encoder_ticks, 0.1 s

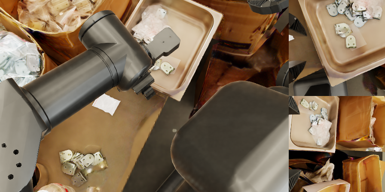R joints 36 -25 -78 -151 -27 70 70, 264 -443 241, 77 30 -57, 37 -93 0, 94. L joints 65 175 73 -106 95 61 -8, 321 -93 117, 0 -17 -99, -99 17 -3, 48. Camera 126 112 915, 20 -22 -95, -74 -67 0
2453,1768,1163,325,1738,2840,2842,94,2788,4038,2875,844,3131,2743,1955,48

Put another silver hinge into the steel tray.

2453,1768,1163,325,1738,2840,2842,94,2754,4011,2743,742,3123,2781,1997,49
